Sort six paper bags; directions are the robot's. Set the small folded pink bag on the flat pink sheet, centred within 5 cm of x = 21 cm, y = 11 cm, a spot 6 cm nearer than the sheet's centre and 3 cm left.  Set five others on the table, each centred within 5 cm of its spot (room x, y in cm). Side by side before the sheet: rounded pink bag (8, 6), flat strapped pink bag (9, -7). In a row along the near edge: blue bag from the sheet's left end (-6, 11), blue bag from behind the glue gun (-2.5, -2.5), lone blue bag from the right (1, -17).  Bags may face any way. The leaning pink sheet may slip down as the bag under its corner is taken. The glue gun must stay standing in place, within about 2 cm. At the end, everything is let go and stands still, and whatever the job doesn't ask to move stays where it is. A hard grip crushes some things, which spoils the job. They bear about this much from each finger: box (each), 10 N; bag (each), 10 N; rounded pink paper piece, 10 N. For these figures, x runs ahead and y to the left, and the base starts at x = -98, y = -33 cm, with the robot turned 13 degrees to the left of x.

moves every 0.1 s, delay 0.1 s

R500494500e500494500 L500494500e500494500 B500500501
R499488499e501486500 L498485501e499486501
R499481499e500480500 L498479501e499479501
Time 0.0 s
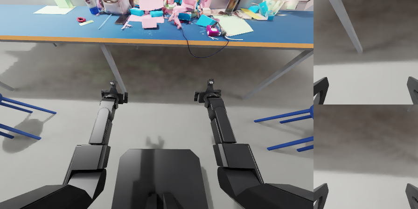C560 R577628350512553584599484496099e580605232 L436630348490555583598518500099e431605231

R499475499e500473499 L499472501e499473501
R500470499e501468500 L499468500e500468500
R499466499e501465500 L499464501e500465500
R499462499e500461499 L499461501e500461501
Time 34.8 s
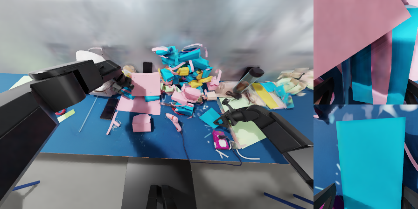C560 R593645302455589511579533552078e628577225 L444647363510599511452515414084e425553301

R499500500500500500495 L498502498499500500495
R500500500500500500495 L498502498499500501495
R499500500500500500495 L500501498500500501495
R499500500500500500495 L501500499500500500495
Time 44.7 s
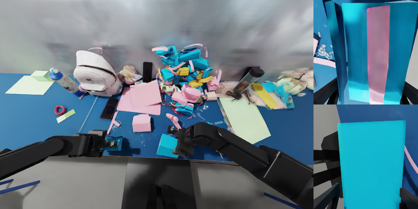C561 R524634264456588484528530591069e617587237 L435638269502598521497521402068e373551230

R499510503 L500508496
R498509503 L500508496
R497509503 L501508497
R498511502 L501510497
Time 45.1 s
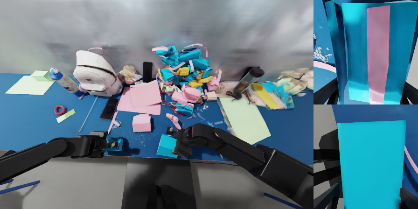C561 R525638264457589485529530591069e616587238 L434640269502598521497521402068e374553229

R499510502 L501509497
R498510502 L501509496
R498511501 L501509497
R497508501 L500507496
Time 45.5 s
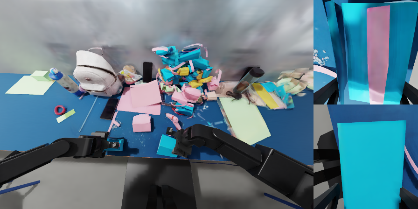C561 R525640265457589485529529591069e616587238 L435643269502598521497521402068e375554229

R498505501 L500505497
R498503501 L500503497
R498503501 L501502497
R498503501 L501502497
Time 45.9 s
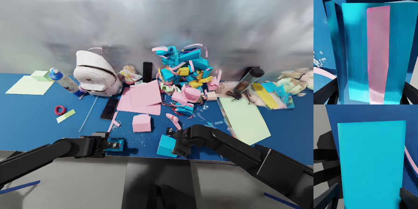C561 R525642265457589485529530591069e615588238 L434643269501598521497521402068e375555229

R498501501 L501502497
R499499502 L501501497
R500499502 L501500499
R500499502
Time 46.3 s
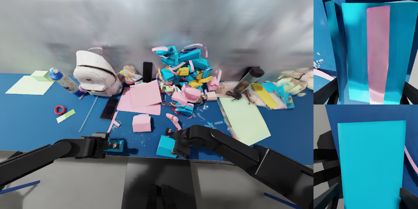C561 R524642265457589485529530591069e615588238 L435644269502598520497520402068e375555229

R500498501
R499498501
R499498500
hold
hold
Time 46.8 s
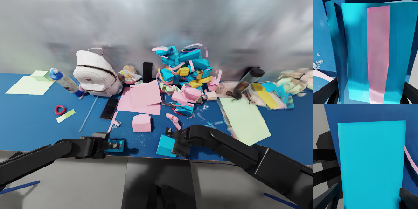C561 R524642265457589485529529591069e615588238 L435644268502598520497520402068e375556229

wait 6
R500499500500499500516 L500499500500499500517
R500499500500499500516 L500499500500499500517
R500498501500500500509 L500499499500500500510
R500498501
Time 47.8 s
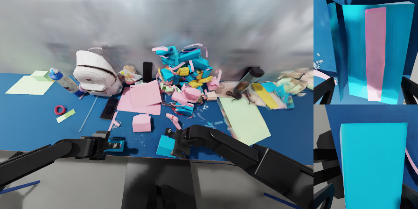C561 R524642265457589484528529591084e615588239 L435644269502598520498520402084e375555229

hold
R500498501
R505489503 L500491498
R509480504 L499483497
R511466505 L501474496
R515457508 L499468496
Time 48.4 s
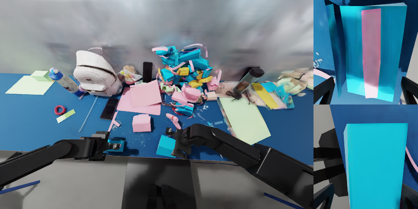C561 R526637264458589482528531591084e617586240 L435641267501598519498519402084e374553229

R516451515504500502500 L503465500500500499500
R517449521505499502500 L506465502499500498500
R518457525506499501500e521468522 L512471511498501497516
R515465526506499501500e519467524 L513476518497501497516
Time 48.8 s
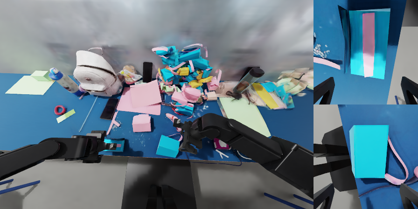C561 R532619272456589487527528592084e623578243 L436631265502599513499513401091e373549230

R517470522505498499500 L516481523498500497509
R516475520504498500500 L521488523496500496500
R517477523504498500500 L522493525495500496500
R520478530505500499500e514468515 L518496527495499497500
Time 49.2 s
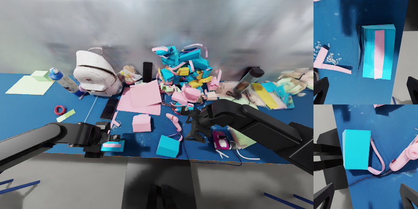C561 R537609280456589489523523595084e629568251 L443626273506600506498507400098e375553236

R522484533505501499500e514467514 L518498524494499497500
R527492533505500498500 L517498523494499497500
R524496531503500499500 L518498524494499497500
R524498533503501499500 L518498524493499497500
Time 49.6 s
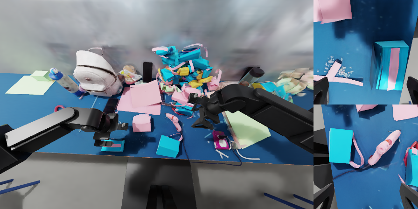C561 R545604294456590495519514597084e633559255 L452626282511599495499495400098e382561247

R525498537505502499500 L519499524493499497500
R527500537504502499500 L518499525494498497500e514498535
R527500537504502499500e503485507 L518498523493499497500e513492537
R527500539505502499500e502487507 L515497524493500498500
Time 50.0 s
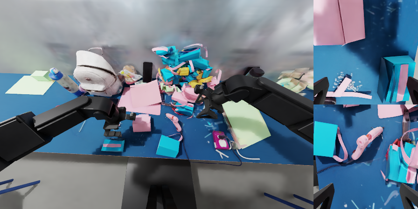C561 R552603307454589501517507598084e633555258 L460626290515598485499485401098e388564258

R529502537505502498500 L518498524493499498500
R527505535504502499500 L518499521493499498500
R526504536504502500500 L516498523494499497500e516486534
R525502538505502500500 L515498522493499497500e515481536
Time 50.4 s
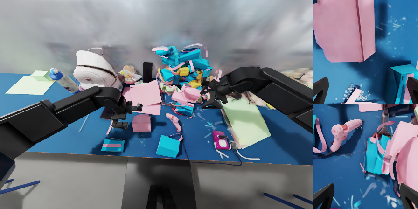C561 R561605318455589506516502599084e633553261 L467626296520595475499475403098e394563268

R521503535504502500500 L509497522495499500500
R517503529503502501500 L511498517496499499500
R515503524503502500500 L510499510495500499500e512488520
R513502519 L507497511497499499500e509483521
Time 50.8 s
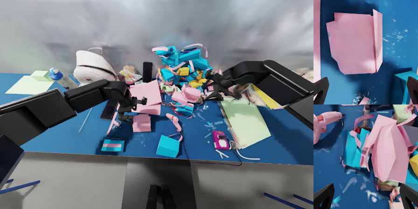C561 R567606329455589510515496599084e631553264 L472627302521592468498468405098e400559278

R510501515501501501500 L503495513
R508500514502501501500 L505496508498499499500
R508500511 L507497505497500498500
R506499510501501500500 L506497507498500499500e507488513
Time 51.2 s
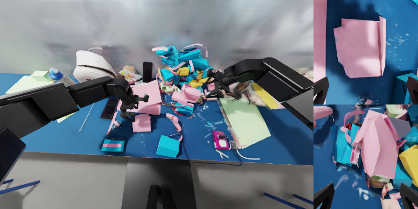C561 R570607333455588511514495599084e630553266 L473627304522592467499466406098e402556283

R506499510 L504495508e506484514
R505499509501501501500 L502494509499500500500
R506500509 L505495506
R506499507501501500500 L505497505
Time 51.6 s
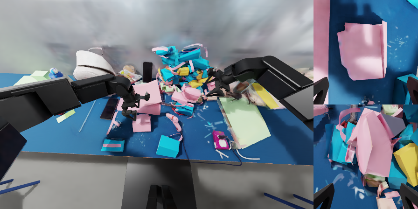C561 R571608336455588512514493599084e629553267 L475627306522591465499464407098e404554286

R504498505 L503496504
R502498503 L501495503e501491505
R502498503 L501495503e501491505
R501498503 L500494503
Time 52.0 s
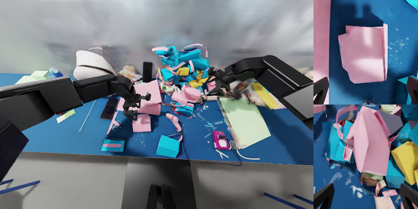C561 R572608336455588513514493599084e629553267 L475627306522591464498464407098e405553287

R501498502 L501495502
R501498502 L500496502
R501499501 L500496502
L500497502
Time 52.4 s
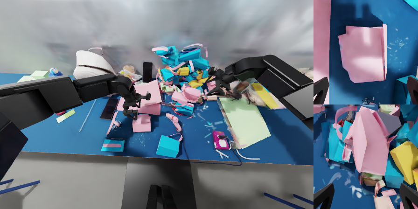C561 R572608337455588513515492599084e629553267 L475626307522591464498464407098e405553288

L499498501
hold
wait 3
R498509503499499500500 L503507497499499500500
R495518506498498500500 L506516494
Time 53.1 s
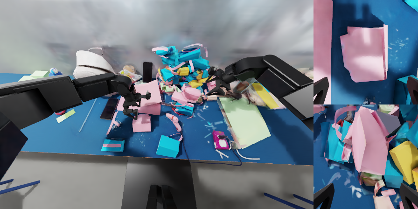C561 R572609337455588513514492599084e627554269 L476626307524591465499464407098e406553288

R490525507497499501500 L507525490499499501500
R489526508497499501500 L509530485
R490523505 L508527486
R491521503 L506523488
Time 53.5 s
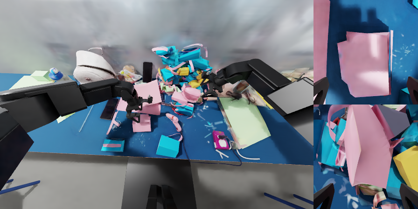C561 R568619340454588510511495599084e622559273 L478635304524590465500463407098e408558287

R492518501 L505521490
R492520498 L505521489
R495514496498501500495 L504514492499500501495
R498507495498500500495 L502507494499500501495
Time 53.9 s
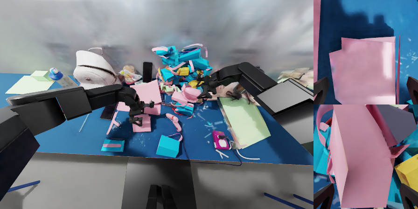C561 R564625342454588510511495599081e618561275 L480642302524590464501463407096e410561286

R501502497499500500495 L500502496500501500495
R501501497499500501495 L501502496500501500495
R501501497499500500495 L500502497500501501495
R502502497499500499495 L500502497500501501495
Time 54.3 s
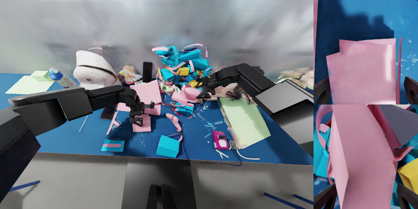C561 R564625342454588510512495599074e618562275 L480642302525590464501463407089e411562286

R501501497499500500495 L501502497500501500495
R501501498500500500495 L501501497500501500495
R501501498500500500495 L501500498500500500495
R500500498499500500495 L501499500500500500495
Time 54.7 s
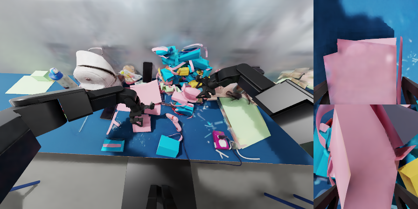C561 R564625341454588510512495599067e618562275 L480642301524590464501463407082e411563286

R500499499500500500495 L501499500500500500495
R500499500500500500495 L501498500500500500495
R500499499500500500495 L500498500500500500495
R499498500500500500495 L500498500500500500495
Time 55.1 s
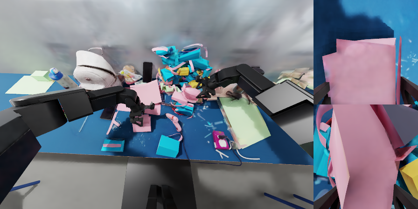C561 R564625341454588509512495599063e618562275 L480642301524590464501463407079e411563286

R499499499500500500495 L500498500500500500508
R500491498500500500508 L501493499
R502484495 L500489499
R503477494 L500484499
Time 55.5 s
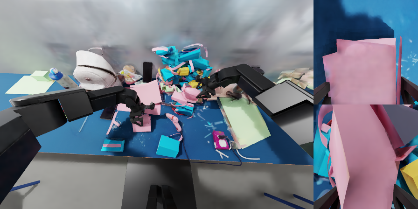C561 R564624340454588508512497599063e619562274 L481642301523590464501463407079e410562286

R503474494 L500481499
R501475495 L498481501
R498477497 L496485502
R498480498 L497487501
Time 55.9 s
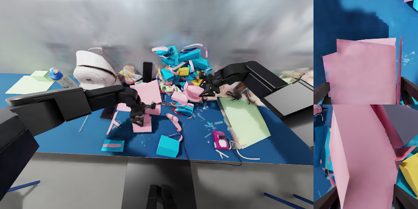C561 R565616337454588508513497599063e623559271 L482638299523590464500463407079e409561286

R499483498 L497488501
R499479498 L496486502
R499475498 L496483502
R499479501503498500500 L496486502
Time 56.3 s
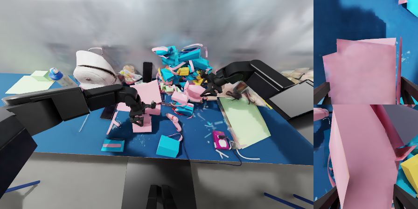C561 R565611335454588508513498599063e625557270 L482635299523590463500462407079e408560286

R499486504503499500500 L497490502
R499491504 L497493503
R499492503 L497493503
R499492503 L497494503
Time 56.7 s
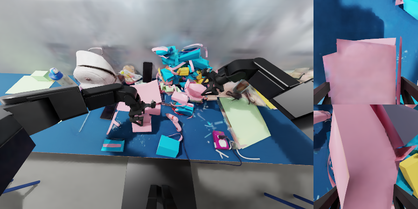C561 R565610335453588509513497599063e626556270 L482634299523590464500462407079e408559286

R499492503 L497493503
R499493503 L497495503
R500495502 L498496502
R501497500 L500498500
